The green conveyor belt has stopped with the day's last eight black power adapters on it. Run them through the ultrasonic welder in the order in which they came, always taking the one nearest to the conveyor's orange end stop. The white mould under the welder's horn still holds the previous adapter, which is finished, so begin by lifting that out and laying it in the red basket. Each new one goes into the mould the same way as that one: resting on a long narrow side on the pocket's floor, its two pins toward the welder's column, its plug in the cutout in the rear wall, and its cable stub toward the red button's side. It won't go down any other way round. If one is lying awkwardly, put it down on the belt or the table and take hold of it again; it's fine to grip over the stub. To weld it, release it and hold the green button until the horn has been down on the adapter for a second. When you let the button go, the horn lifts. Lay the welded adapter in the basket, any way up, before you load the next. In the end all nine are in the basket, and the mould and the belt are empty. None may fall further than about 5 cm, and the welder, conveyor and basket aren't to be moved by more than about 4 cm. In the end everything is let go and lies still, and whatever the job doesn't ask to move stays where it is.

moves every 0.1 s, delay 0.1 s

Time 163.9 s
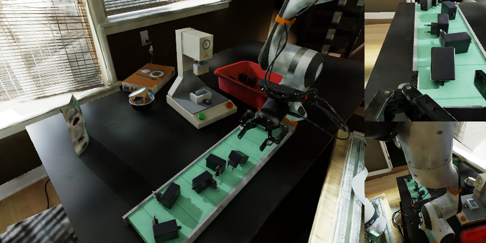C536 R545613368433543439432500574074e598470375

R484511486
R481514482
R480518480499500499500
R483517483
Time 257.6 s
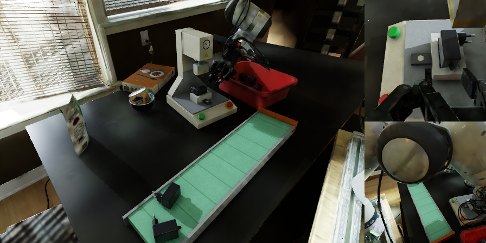C536 R533606456442572462447502585030e592487386

R552490407503499497466
R531495401504499495475
R512499399506499493484
R475501417507499492493
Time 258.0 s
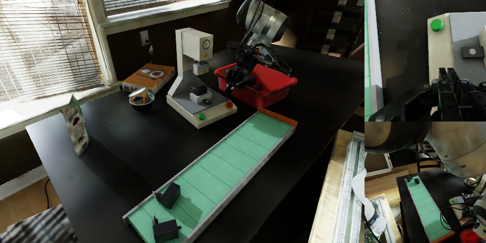C536 R542609436447576463446503584000e592476378

R446501435508500492500
R434504461508500493500
R435507479507502493500
R453514493505503494500
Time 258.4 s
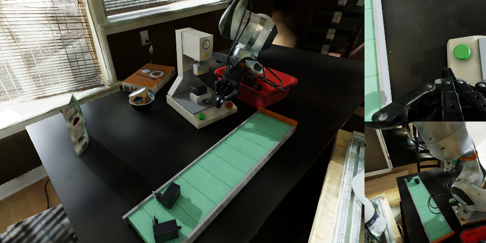C536 R521613421456584469443500582000e584471370

R469522502504504495500
R485525508501504497500
R493526510500503498500
R497523510
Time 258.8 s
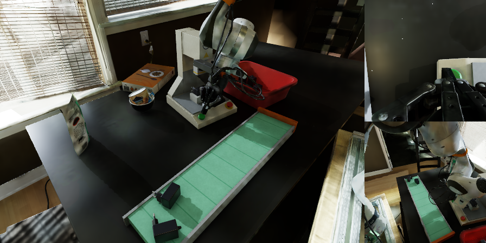C536 R515620422459587472444500583000e579474370

R497520509
R497515507
R497514507
R498511506
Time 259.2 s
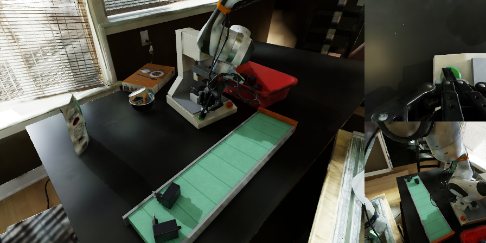C536 R514624423460587472444500583000e577478373

R498511506
R498511506
R498511506
R498511506
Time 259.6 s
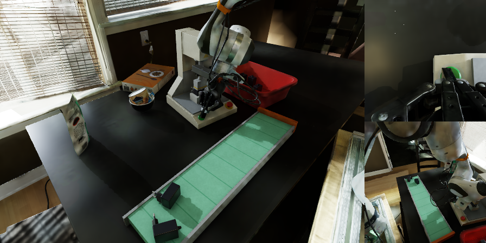C536 R514624423460587472444500583000e577478373

R498511506
R498511506
R498511506
R498511506
R498511506
R498511506
R498511506
R498511506
R498511506
R498511506
R498511506
R498511506
R498511506
R498511506
R498511506
R498511506
R498511506
R498511506
R498511506
R498511506
R499507504
R500503503
R503491499
R506480496499502501500
R516467496496502505500
R527456495494502509500
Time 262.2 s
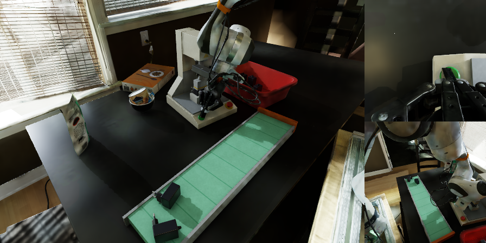C536 R514622424459587472444500583000e579477373

R553452494492502511540
R575450492491501513540
R585448499491501514540
R585445505491501515540
